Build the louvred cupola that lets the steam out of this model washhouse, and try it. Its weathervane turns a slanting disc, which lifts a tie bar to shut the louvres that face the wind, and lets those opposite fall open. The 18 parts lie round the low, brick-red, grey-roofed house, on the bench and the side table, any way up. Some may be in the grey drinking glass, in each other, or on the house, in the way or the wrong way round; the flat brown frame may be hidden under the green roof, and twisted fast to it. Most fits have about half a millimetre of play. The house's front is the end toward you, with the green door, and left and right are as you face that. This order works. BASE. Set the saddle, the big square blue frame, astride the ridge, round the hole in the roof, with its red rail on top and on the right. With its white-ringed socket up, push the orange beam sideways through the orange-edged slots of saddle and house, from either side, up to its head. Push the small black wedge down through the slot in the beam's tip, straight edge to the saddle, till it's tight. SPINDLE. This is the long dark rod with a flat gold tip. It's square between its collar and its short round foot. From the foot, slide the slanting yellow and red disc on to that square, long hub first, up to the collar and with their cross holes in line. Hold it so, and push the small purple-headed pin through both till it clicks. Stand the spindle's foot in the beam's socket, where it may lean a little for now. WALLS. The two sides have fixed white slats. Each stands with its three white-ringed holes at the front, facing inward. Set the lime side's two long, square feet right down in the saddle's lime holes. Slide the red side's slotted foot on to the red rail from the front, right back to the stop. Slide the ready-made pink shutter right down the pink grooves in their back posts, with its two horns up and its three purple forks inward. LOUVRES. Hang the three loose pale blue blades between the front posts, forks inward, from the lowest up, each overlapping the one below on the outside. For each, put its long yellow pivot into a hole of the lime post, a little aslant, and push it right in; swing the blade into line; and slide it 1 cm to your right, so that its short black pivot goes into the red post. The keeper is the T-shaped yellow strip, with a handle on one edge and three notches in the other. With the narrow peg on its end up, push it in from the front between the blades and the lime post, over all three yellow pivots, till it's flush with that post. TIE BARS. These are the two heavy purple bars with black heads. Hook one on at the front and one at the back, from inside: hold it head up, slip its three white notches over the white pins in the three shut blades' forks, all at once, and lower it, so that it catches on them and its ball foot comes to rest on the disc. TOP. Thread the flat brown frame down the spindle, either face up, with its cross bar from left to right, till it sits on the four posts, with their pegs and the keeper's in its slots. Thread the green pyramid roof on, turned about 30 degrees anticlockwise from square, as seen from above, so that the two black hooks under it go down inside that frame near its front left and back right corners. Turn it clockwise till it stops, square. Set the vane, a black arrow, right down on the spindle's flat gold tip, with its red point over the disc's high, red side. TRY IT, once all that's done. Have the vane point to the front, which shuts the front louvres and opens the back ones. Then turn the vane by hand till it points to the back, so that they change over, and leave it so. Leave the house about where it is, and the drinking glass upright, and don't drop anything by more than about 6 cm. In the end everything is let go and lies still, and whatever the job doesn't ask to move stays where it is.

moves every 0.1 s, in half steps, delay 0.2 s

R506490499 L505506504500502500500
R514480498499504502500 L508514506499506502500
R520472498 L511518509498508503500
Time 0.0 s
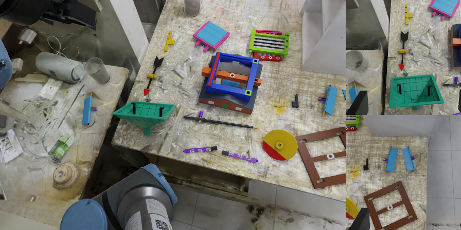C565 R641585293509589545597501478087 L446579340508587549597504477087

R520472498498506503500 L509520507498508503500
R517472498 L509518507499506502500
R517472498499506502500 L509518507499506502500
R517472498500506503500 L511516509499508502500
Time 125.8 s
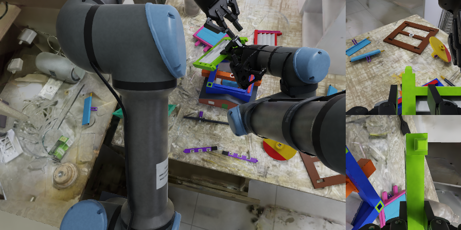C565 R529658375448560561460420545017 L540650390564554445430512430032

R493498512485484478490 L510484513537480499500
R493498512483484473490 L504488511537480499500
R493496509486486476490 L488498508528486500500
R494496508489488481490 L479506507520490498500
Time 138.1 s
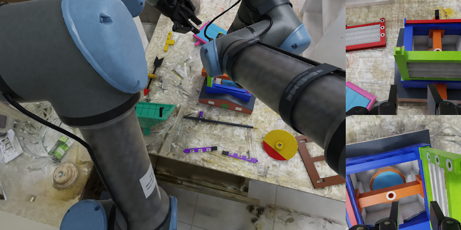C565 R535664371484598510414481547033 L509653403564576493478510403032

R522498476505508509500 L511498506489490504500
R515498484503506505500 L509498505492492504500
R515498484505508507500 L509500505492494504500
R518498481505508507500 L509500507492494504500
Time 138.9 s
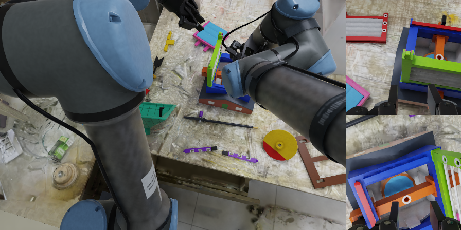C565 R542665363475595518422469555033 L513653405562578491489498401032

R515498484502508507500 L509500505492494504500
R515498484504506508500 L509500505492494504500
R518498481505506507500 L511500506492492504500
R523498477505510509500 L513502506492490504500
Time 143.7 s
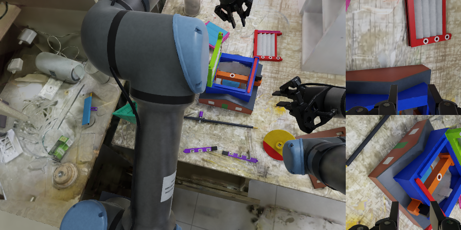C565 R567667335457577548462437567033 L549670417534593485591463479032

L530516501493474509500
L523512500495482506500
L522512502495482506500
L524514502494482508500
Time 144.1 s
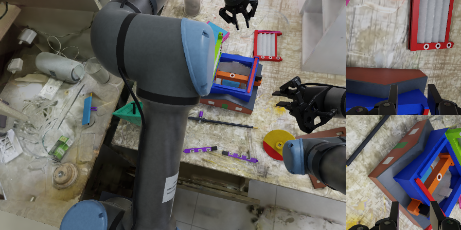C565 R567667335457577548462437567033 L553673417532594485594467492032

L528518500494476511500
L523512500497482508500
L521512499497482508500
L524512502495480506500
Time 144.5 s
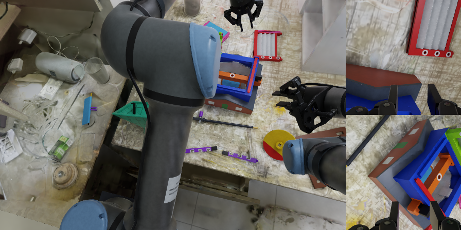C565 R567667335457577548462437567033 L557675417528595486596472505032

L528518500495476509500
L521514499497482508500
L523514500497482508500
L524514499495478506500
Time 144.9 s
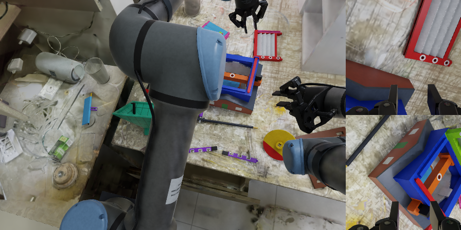C565 R567667335457577548462437567033 L561678417526596487596477518032

L530518498495474509500
L522514497498482506500
L524514499498482506500
L524516496498480506500
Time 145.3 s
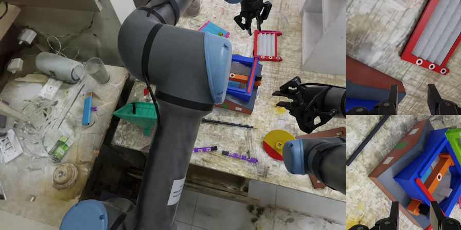C565 R567667335457577548462437567033 L565681417523597487593482532032

L530518498497474508500
L522514497498480506500
L522514497498480506500
L524516496497480508500
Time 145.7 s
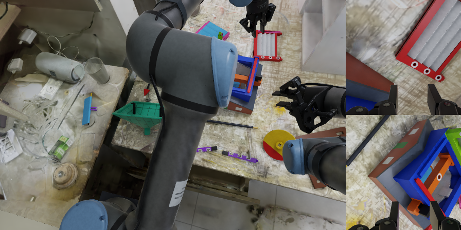C565 R567667335457577548462437567033 L569684417521597489588486545032

L530518498498476509500
L524514496498482506500
L522514495499480504500
L524514496499480504500
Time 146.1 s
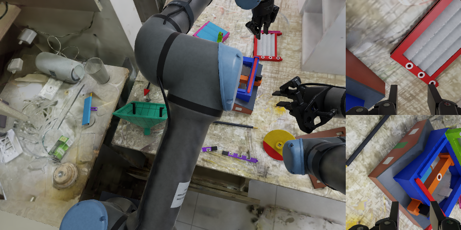C565 R567667335457577548462437567033 L573687416518598490582491556032

L529518495499476507500
L524514496499480507500
L522516495499480507500
L525516494499478504500
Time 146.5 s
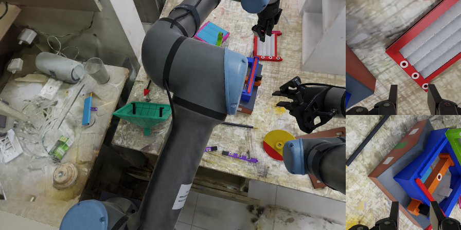C565 R567667335457577548462437567033 L577689415516598491574494567032

L529520492499476507500
L525516494499480504500
L523516493501480506500
L523516493499478504500
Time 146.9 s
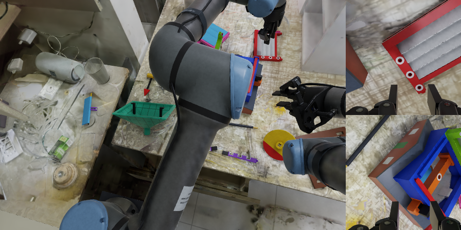C565 R567667335457577548462437567032 L581693415513599493564497577032

L526518493501476506500
L522516495501480506500
L522516492502480504500
L523516493502480504500
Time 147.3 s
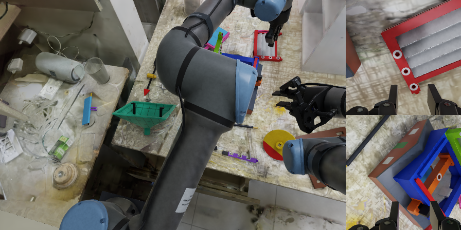C565 R567667335457577548462437567032 L585696413511599494553499585032

L525518492502480504500
L522518492501482506500
L515512494500486503500
L514510496500488503500
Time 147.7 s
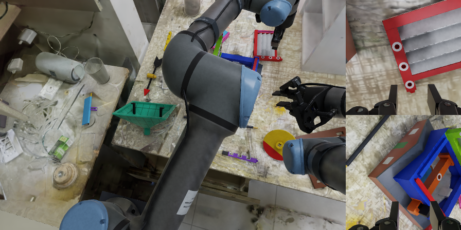C565 R567667335457577548462437567032 L589699412509600496542500591032

L514510496502488501500
L515512494500488503500
L513510493502488501500
L512510494500490503500
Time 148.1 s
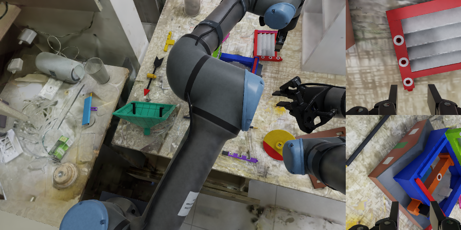C565 R567667335457577548462437567032 L591701411508600497534500594032

L512508494502490501500
L512504497502492501500
L509506495500492500500
L510504497
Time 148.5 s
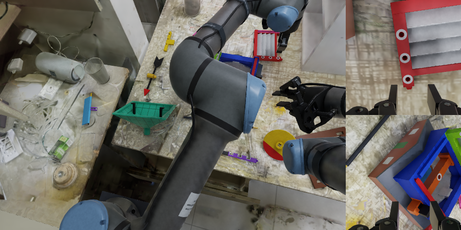C565 R567667335457577548462437567032 L593702411507600498528500596032

L507504498500496500500
L507504498502496501500
L505504497
L505506497500496503500
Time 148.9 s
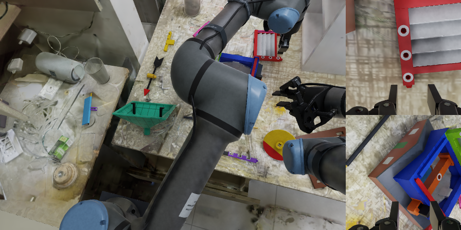C565 R567667335457577548462437567032 L594703410507600498525500597032

L505506497
L507504495499496502500
L505502497500496500500
L507504498
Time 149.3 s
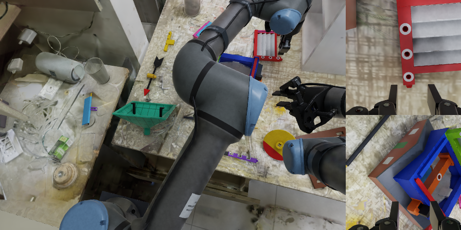C565 R567667335457577548462437567032 L595704410505600499523500597032

L507504498502496501500
L508504496
L505502497502494501500
L507504498
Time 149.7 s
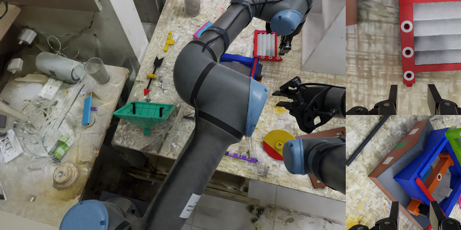C565 R567667335457577548462437567032 L595705410505600499520500598032

L507504498500496500500
L507502498500496500500
L505502497
L502502497
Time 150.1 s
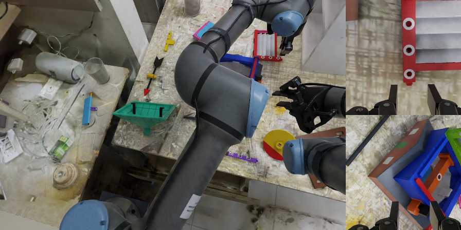C565 R567667335457577548462437567032 L596705410505600499517500598032

hold
hold
L504496501
L503496500
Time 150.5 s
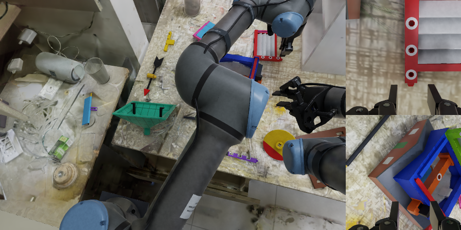C565 R567667335457577548462437567032 L596706409505600499516500599032

hold
hold
L502494501
L502494501
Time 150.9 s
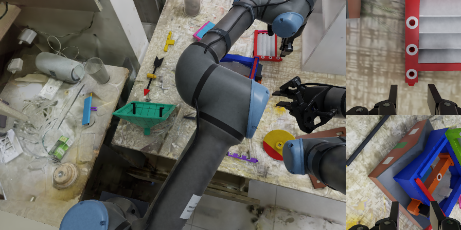C565 R567667335457577548462437567032 L596706409505600499517500599032

L502496501
hold
hold
hold
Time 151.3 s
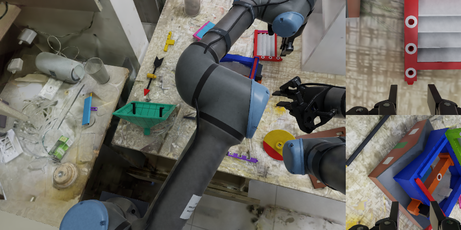C565 R567667335457577548462437567032 L597705409505600500517500599032

hold
L500508500
L500516500
L500524500
L500530500
L500532497
L500530497
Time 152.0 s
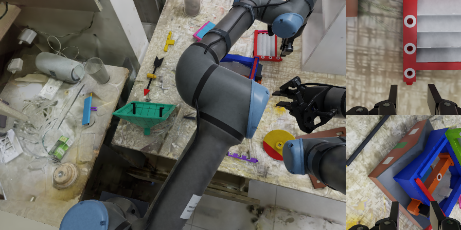C565 R567667335457577548462437567032 L597707409505600500517499599032

L501526498
L498524499
L498522499
L498520499
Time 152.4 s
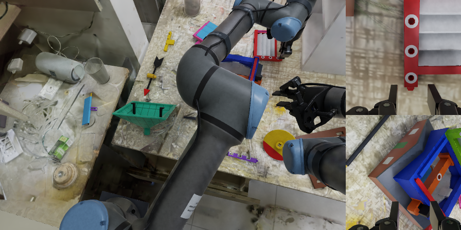C565 R567667335457577548462437567032 L597711409505600500517500599032

L498522499
L498522499
L500518500
L500516500
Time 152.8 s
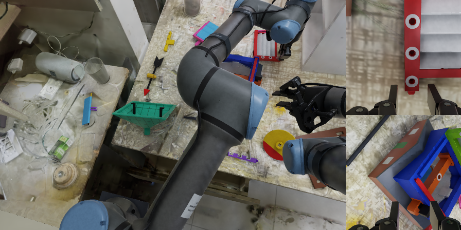C565 R567667335457577548462437567032 L597713409505600500517500599032

L501516498
L500516497
L498516499
L498514499
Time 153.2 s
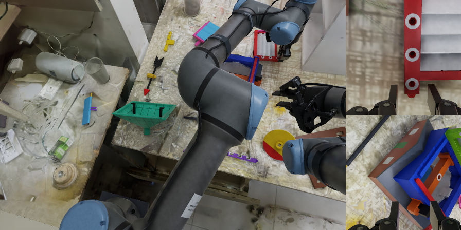C565 R567667335457577548462437567032 L597715409505600500517499599032

L498514499
L498514499
L500514500
L498516499
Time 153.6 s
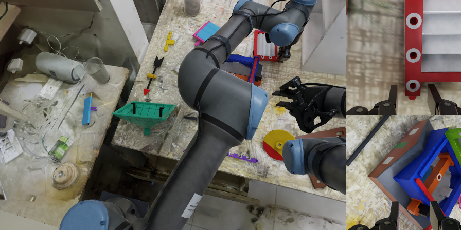C565 R567667335457577548462437567032 L597716409505600500517499599032

L498514499
L498514499
L498514499
L498514499
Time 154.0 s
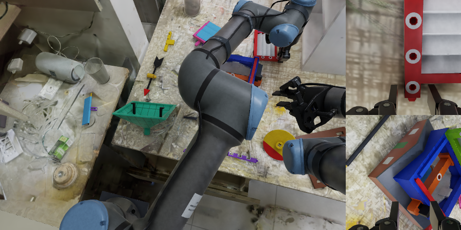C565 R567667335457577548462437567032 L597717409505600500517499599032

L498512499
L498510499
L498510499
L498508499500500500494
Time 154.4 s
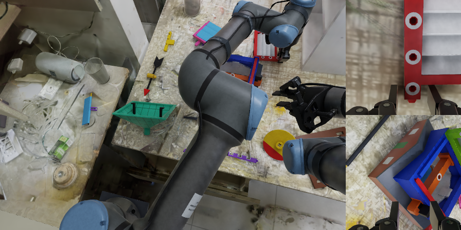C565 R567667335457577548462437567032 L597718409505600500517500599032

L498510499500500500494
L498506499500500500468
L500500500500500500473
L500502500500500500474
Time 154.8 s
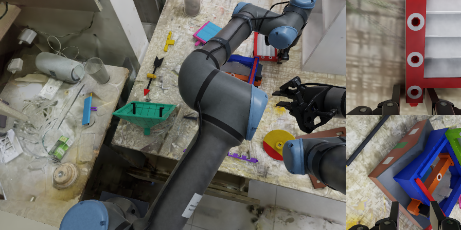C565 R567667335457577548462437567032 L597719409505600500517499599026

L500502500500500500483
L500502500500500500483
L500500500500500500483
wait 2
L500490500
L500478500
L500462500
L502448501
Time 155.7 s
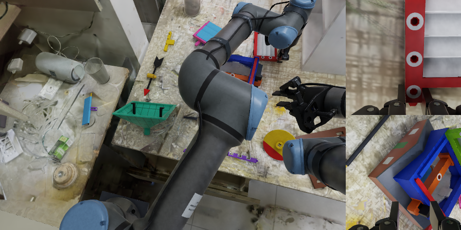C565 R567667335457577548462437567032 L597718409505600499517500599017

L500440500
L500438497
L495420491499500494490
L491406483499500492490
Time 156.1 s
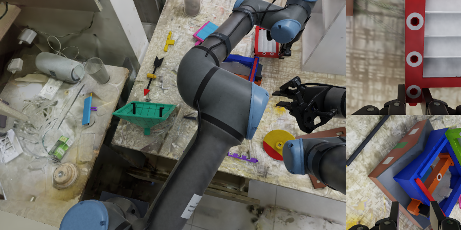C565 R567667335457577548462437567032 L597710409505600499517500599017

L486382476497502488490
L483374473498502486490
L477372464497502482490
L474376459496502479490
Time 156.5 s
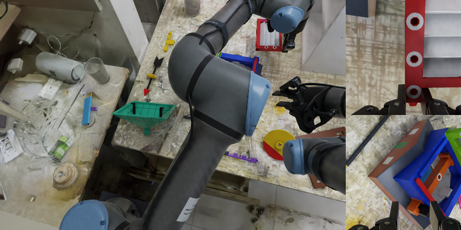C565 R567667335457577548462437567032 L595692404511599497517501598017

L467386445494502475490
L461394436494502469490
L454406423493502464490
L451410417493502461490
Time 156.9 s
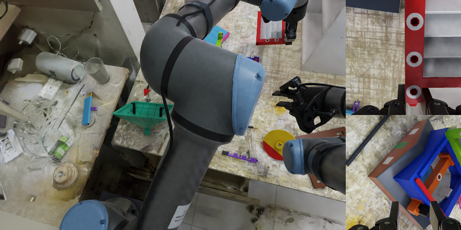C565 R567667335457577548462437567032 L589672395526596494518502598017

L463438437494502472490
L477460461497502482490
L485480478497502488490
L483480476497502488490
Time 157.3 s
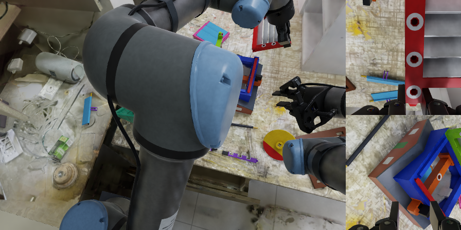C565 R567667335457577548462437567032 L582661383543590489520502598017

L483480476497500488490
L486480476499500489490
L484478475499500489490
L488480480500502490490
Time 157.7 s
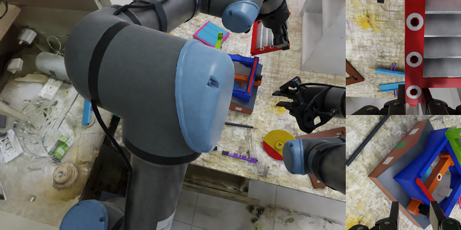C565 R567667335457577548462437567032 L579658378550586487521503598017

L488484480499502489490
L486486479499502489490
L483484473497500488490
L483484473497500488490
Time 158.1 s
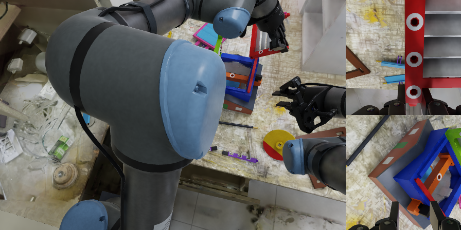C565 R567667335457577548462437567032 L577656374555582485522503598017

L483484473497500488490
L484484475497502488490
L484484475499502489490
L490488484499500492490
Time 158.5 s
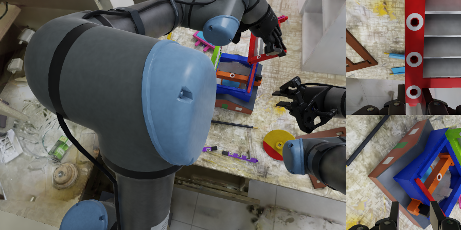C565 R567667335457577548462437567032 L574654369561578483522503597017

L489490481499500492490
L486490479499500489490
L481488472498502486490
L483488473498500486490
